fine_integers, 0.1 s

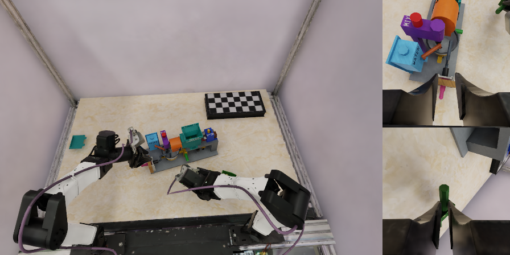R 234 -172 76, 68 -18 -71, 66 -27 70, 13. L 314 116 138, 34 -84 -43, -91 -40 6, 32. Camera -131 -43 983, 56 -3 -83, -6 -100 0
23402,-17161,7630,20228,14151,6494,1331,31448,11576,13758,18882,-11814,11463,3243

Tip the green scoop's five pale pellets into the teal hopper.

24222,-14784,12296,19390,15418,6694,0,31173,14255,16811,20005,-8994,12590,3258
